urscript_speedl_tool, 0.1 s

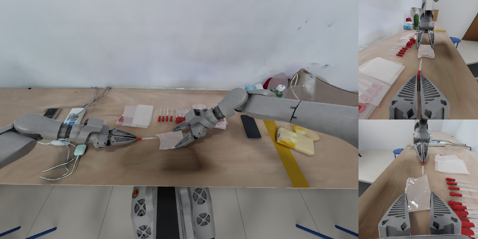R -26 545 249, -71 69 -12, -16 0 99, 80. L -245 539 246, 77 62 16, 21 -2 -98, 6. Base. Camera 566, -2 83 55, 100 2 0

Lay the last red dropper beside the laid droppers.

speedl(in_tool([0.000, 0.000, 0.000, 0.00, 0.00, 0.00]), a=5) # right
rq_move(90) # right
speedl(in_tool([0.012, -0.041, -0.107, 0.09, -0.04, 0.04]), a=5) # left
rq_move(247) # left
set_base([0.000, 0.000, 0.00])
